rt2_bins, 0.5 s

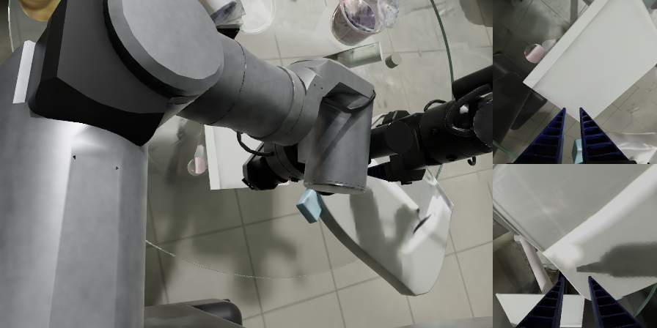R 288 -296 72, -1 10 -100, -100 -10 0, 34. L 290 -93 63, 14 -5 -99, 73 -66 14, 21. Camera 147 195 720, 19 -37 -91, -8 -93 36

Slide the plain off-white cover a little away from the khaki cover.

0 143 175 125 124 128 116 185 138 149 120 141 128 80 252
